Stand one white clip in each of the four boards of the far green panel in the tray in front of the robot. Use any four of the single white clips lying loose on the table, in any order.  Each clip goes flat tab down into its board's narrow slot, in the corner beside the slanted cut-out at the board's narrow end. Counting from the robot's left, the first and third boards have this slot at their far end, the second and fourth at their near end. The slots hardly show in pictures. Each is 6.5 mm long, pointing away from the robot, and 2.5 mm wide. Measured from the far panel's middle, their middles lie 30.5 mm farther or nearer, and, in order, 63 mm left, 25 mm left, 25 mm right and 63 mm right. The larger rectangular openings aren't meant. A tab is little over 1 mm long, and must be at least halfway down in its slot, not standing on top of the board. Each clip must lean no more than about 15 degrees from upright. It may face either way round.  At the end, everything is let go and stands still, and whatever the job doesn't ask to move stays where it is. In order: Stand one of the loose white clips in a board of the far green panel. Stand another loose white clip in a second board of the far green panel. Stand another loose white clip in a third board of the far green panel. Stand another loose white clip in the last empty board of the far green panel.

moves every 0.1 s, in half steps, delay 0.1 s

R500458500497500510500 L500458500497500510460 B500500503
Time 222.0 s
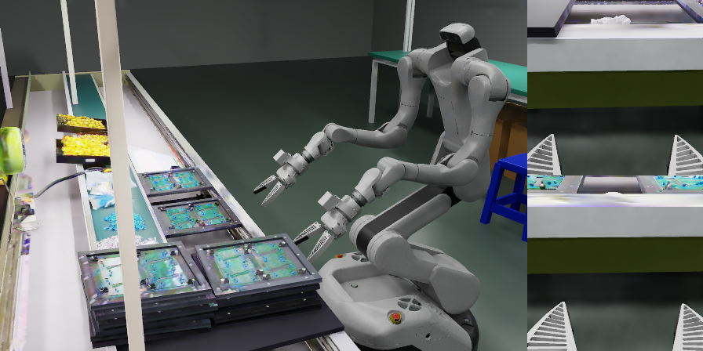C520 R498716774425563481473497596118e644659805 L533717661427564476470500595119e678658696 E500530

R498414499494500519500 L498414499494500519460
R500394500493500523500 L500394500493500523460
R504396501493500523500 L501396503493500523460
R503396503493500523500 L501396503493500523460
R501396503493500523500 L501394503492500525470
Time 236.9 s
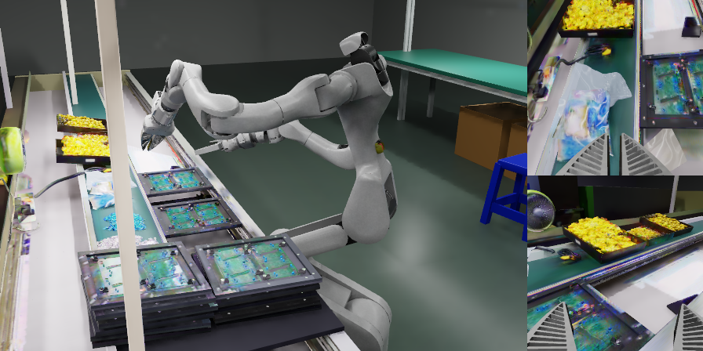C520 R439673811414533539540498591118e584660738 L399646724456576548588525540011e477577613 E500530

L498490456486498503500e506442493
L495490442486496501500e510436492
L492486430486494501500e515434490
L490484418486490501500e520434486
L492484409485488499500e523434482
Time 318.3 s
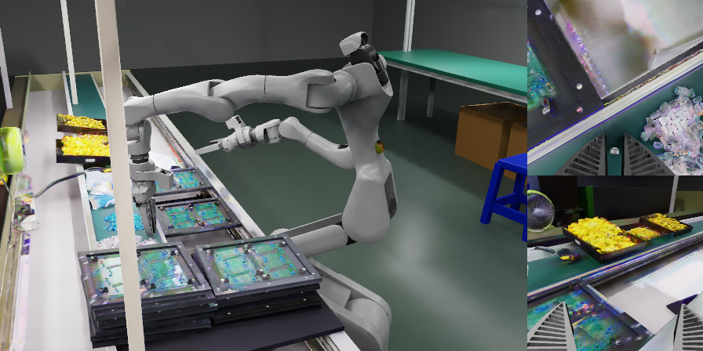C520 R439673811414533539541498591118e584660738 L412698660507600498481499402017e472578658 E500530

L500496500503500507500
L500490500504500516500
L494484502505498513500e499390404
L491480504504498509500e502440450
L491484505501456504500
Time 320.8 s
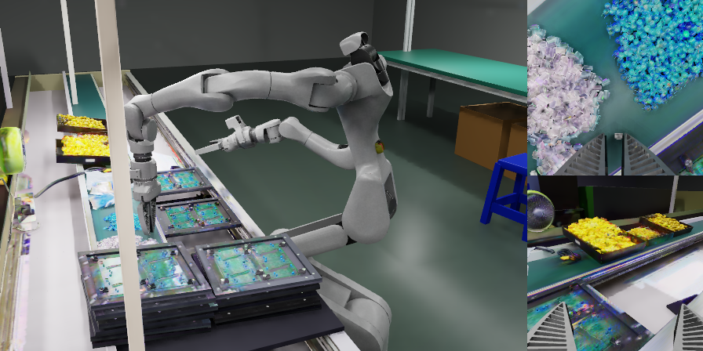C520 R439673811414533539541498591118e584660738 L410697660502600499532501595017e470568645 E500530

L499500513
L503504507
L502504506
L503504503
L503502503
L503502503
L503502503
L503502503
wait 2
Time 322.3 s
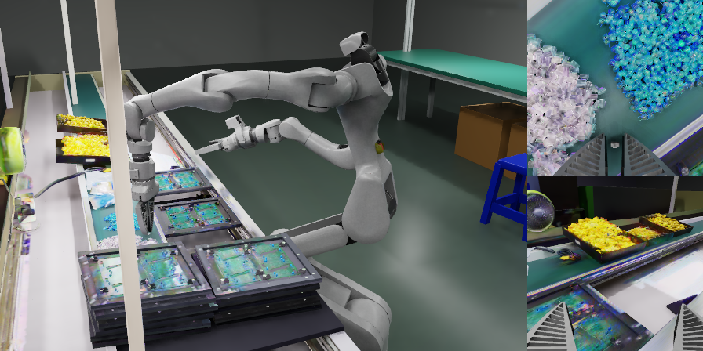C520 R439673811414533539541498591118e584660738 L408697661501600500532500595017e470569649 E500530

L501504502e500502517
L494498507
L495498508
L496500506
L497500503
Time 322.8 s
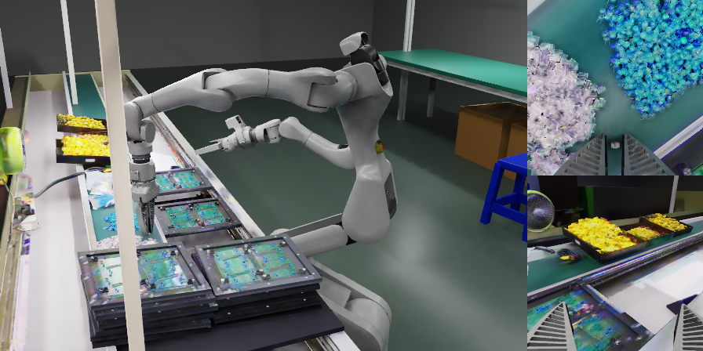C520 R439673811414533539541498591118e584660738 L408698661501600500532500595017e471570651 E500530

L498502501
L500504500
L499504498
Le501504514
Le501504514
hold
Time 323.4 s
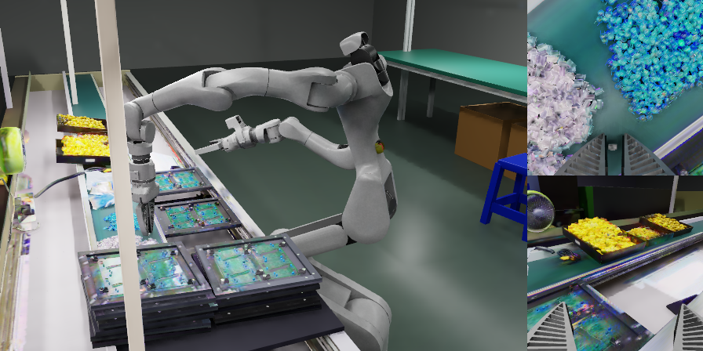C520 R440672811414533539541498591118e584660738 L408698662502600501532499595016e471570652 E500530

hold
hold
hold
hold
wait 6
L499502496500500500484
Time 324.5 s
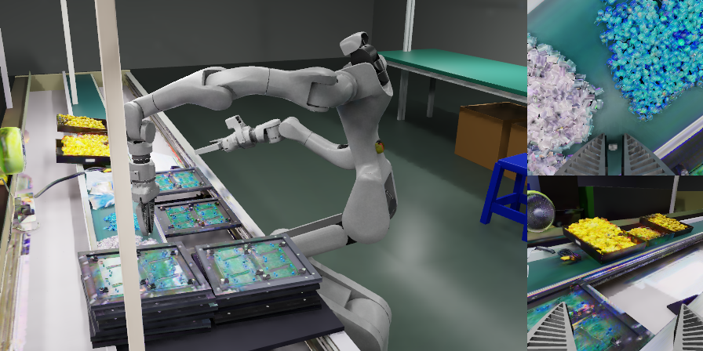C520 R439672811414533539540498591118e584660738 L408698662501600501532499595016e471570653 E500530

L499502496500500500484
L499502498500500500494
L497500499500500500494
L497500499500500500494
L500496500
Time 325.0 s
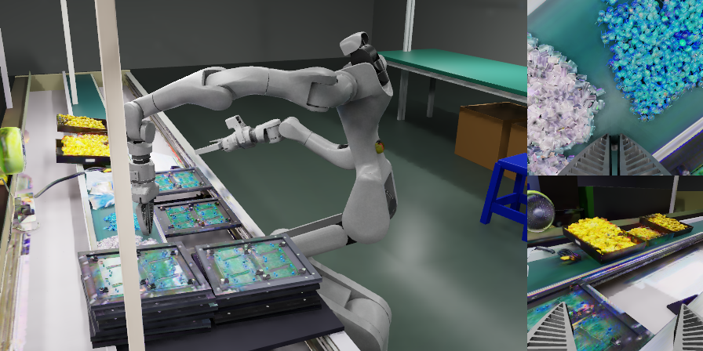C520 R439673811414533539540498591118e584660738 L408698661501600501532499595007e471569653 E500530

L503490501
L500476500
L500466500
L498476501
L497488499e502496510
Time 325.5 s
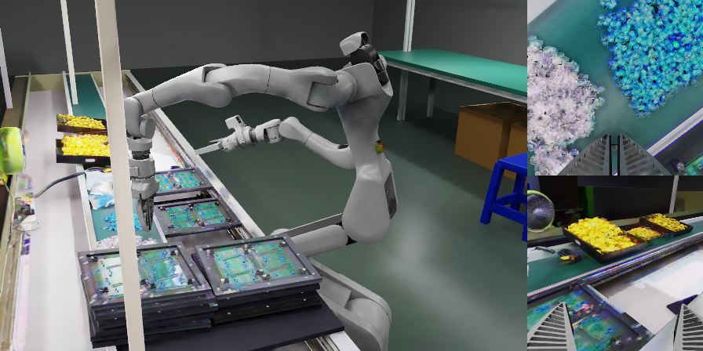C520 R439673811414533539540498591118e584660738 L408694661501600501532499595007e471567652 E500530

Le501500513
L495494510
L497496510
L498498505
hold
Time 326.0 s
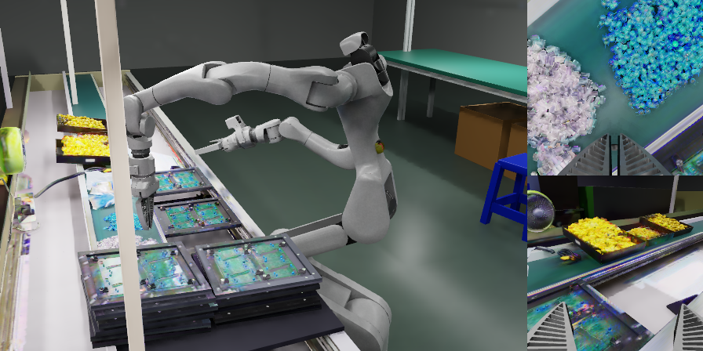C520 R439673811414533539540498591118e584660738 L408694661502600500532499595007e472565653 E500530

hold
hold
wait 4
L504486509503512507494
L507472517507524517494
L512470536511528522494
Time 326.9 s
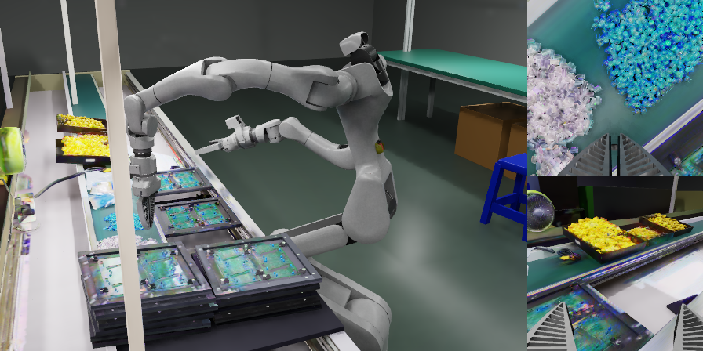C520 R439673811414533539541498591118e584660738 L409692663497600502540500591007e473559647 E500530

L518482551513528523494
L523490558512528521494
L526492561514526520494
L527494563516526519494
L527496563515528518494
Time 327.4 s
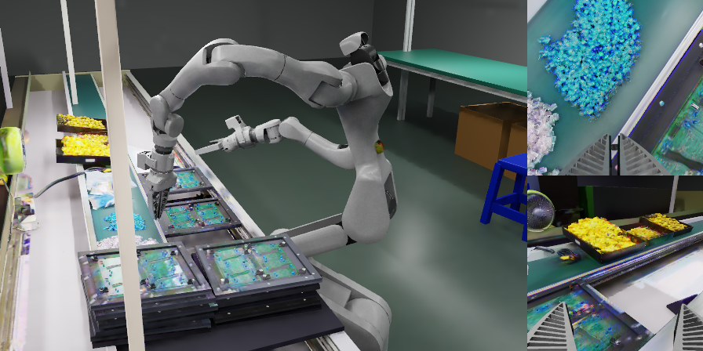C520 R439673811414533539541498591118e584660738 L415690677480597515562500579007e478547629 E500530

L526496561517528517494
L528496562519528516494e512514442
L533496562520528514494e510522443
L532496565520528514494
L530498561520526512494
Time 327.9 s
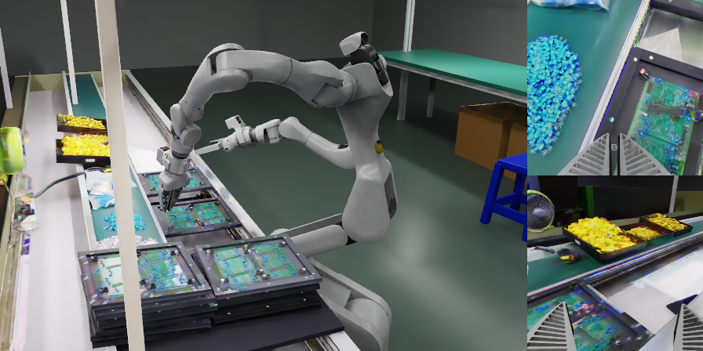C520 R439673811414533539541498591118e584660738 L421688692472589535580501560007e481548618 E500530

L531502552518524508494
L523502536513516506494
L519508527510514505494e501530474
L516510526510514505494e501534474
L518512523511512502494
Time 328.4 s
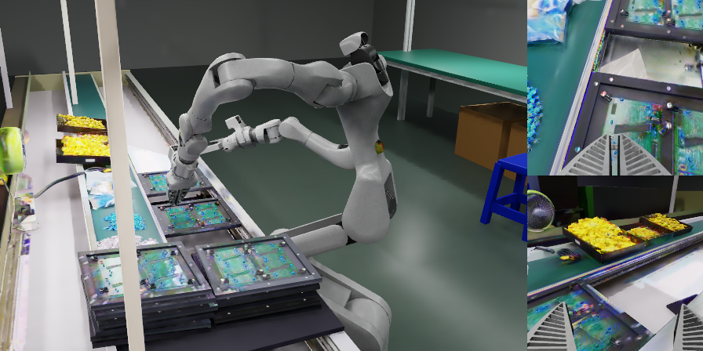C520 R439673811414533539541498591118e584660738 L425689701473582550588501547007e481553612 E500530

L514510520509510501494
L510508515507508502494
L507506506503504501494
L506508504504506500494
L506508504507510502494
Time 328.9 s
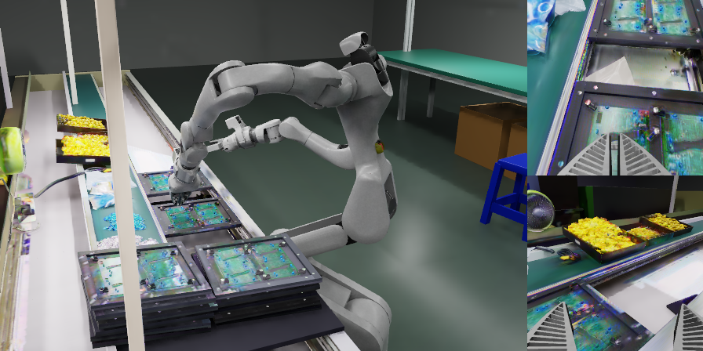C520 R439673811414533539541498591118e584660738 L428690705475579556591500540007e481558609 E500530

L505512502508512503494
L506512504508510503494e502528482
L506512504509510501494e502530484
L505510502506506500494
L502506499
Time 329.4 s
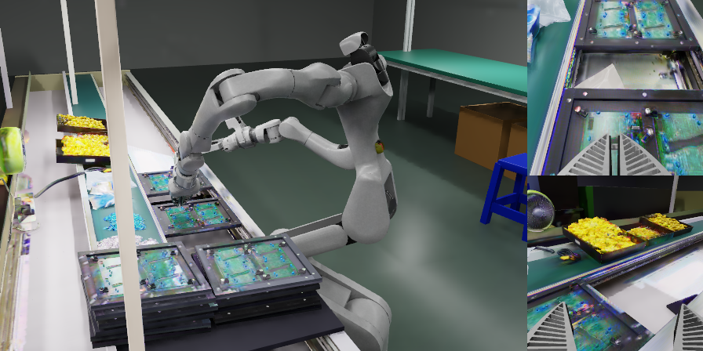C520 R439673811414533539541498591118e584660738 L429692706478575563595500533007e481563607 E500530

hold
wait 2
L495506510516502507494
L491514521530500512494
L495526519536498510494
L495530519536498510494
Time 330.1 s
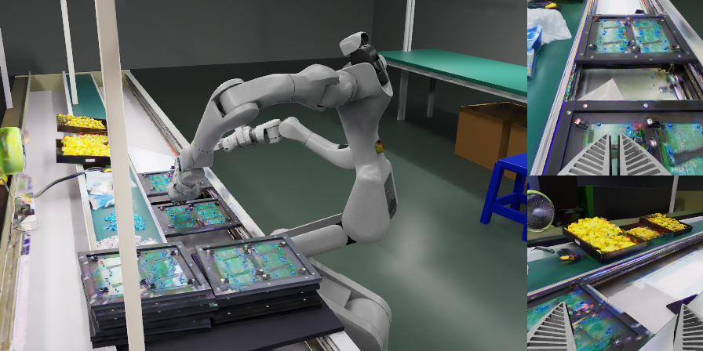C520 R439673811414533539541498591118e584660738 L426692710473560575595501532007e481573606 E500530

L502532510536500510494
L510532505536502510494
L513532501534502510494
L514534503533500508494
L516534502519500504494
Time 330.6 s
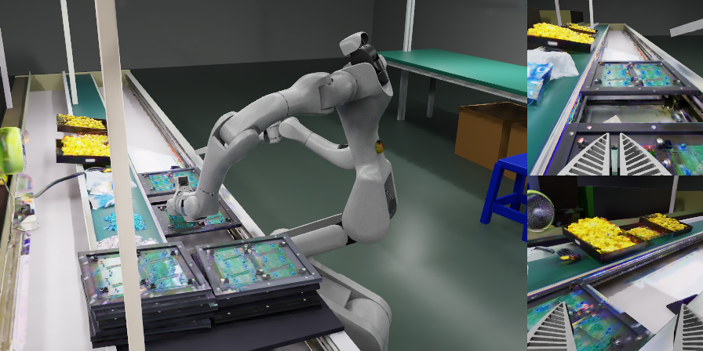C520 R439673811414533539541498591118e584660738 L423694713468529590594502533007e479595611 E500530

L521534498
L509514501
L501506502
L499504503
hold
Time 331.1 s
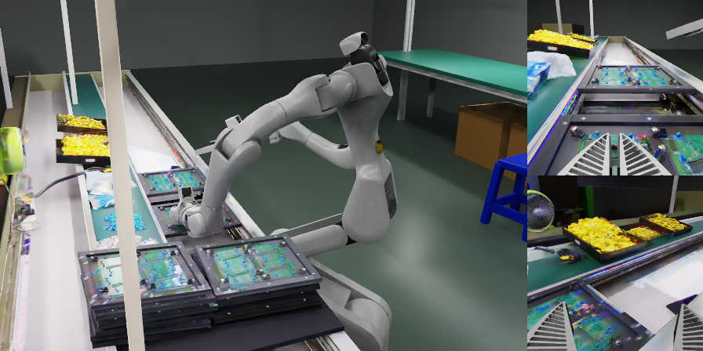C520 R439673811414533539541498591118e584660738 L425698713468528591594501533007e479604615 E500530

L501500502502502499514
L501500502502502499511
L501502502500500500509
hold
hold
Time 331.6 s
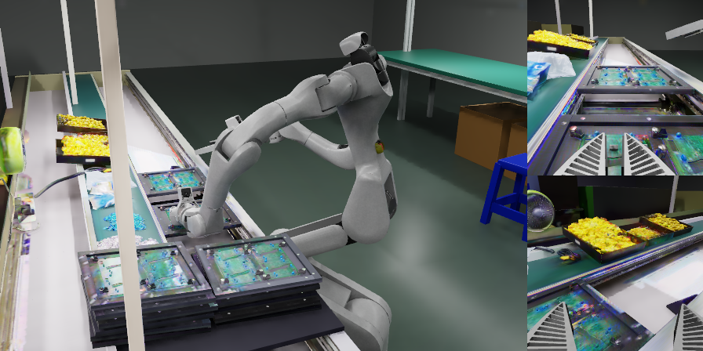C520 R439673811414533539541498591118e584660738 L425698713468527591594501533016e479603615 E500530

hold
L500498500485500495500
L501494502472500489500
L496490501468500489500
L494490502466500490500
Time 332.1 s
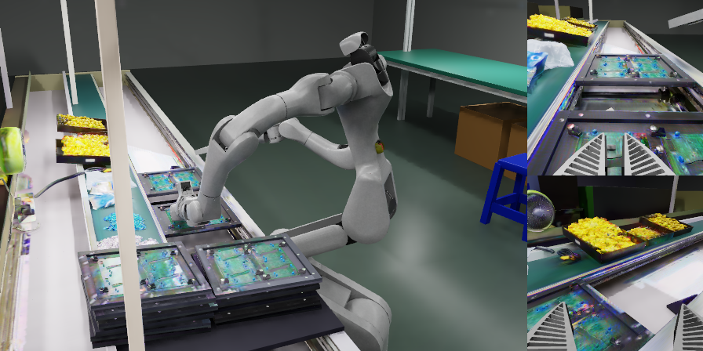C520 R439673811414533539541498591118e584660738 L426698714470542586594500533017e478592612 E500530

L493490503466500490500
L491490504466500490500
L490492502468500489500
L493492503467502492500
L495492504467502492500
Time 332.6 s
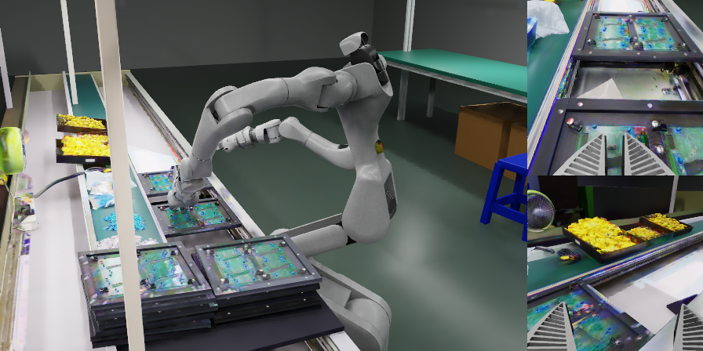C520 R439673811414533539541498591118e584660738 L426699713477568569594499533017e476572614 E500530

L496492506466500490500
L495494508466502490500
L494496507467502492500
L498496505481502495500
L500496504494502500500
